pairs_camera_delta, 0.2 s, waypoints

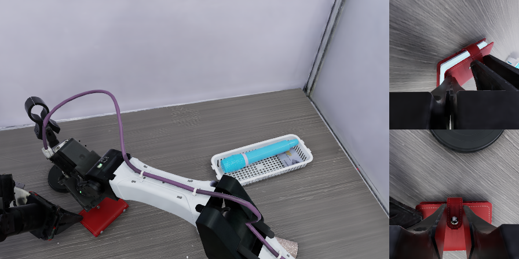R -257 168 796, -48 22 85, 63 -59 51, 19. L -287 210 774, 36 8 93, 37 -93 -7, 0. Camera 741, 1 -68 -73

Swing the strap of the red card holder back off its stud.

R: position x=+1 y=+0 z=-2 rotation rx=-1.6 ry=+0.8 rz=+0.6 grip=+14 | L: position x=+2 y=+22 z=+2 rotation rx=-3.8 ry=-0.9 rz=+0.8
